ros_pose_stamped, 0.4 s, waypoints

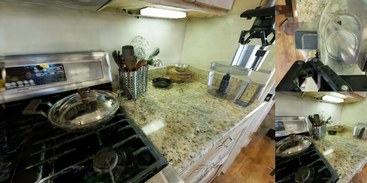R 455 -280 284, 1 4 -100, 100 -4 1, 65. Camera 199 507 365, 78 -42 -46, -47 -88 0
pose: {position: {x: 0.4545, y: -0.2801, z: 0.2842}, orientation: {x: -0.721, y: -0.692, z: -0.016, w: 0.011}}
gripper: {position: 0.0646}

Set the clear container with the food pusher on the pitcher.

pose: {position: {x: 0.4616, y: -0.3073, z: 0.2552}, orientation: {x: -0.710, y: -0.704, z: 0.000, w: -0.001}}
gripper: {position: 0.0244}
